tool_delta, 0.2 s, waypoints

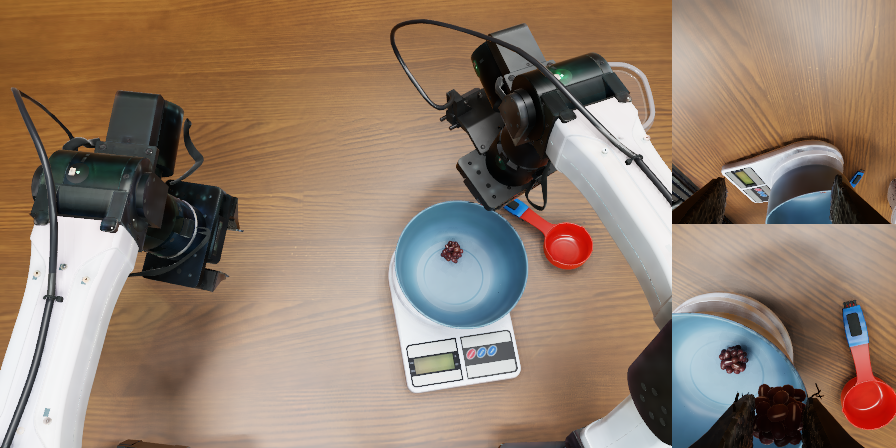R 177 745 300, -5 100 6, 85 1 53, 20. L -133 703 212, 29 95 9, 21 -15 97, 48. Camera 912, -1 95 33, 100 1 0

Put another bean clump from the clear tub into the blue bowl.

R478464521500491488488 L500500500499500499501
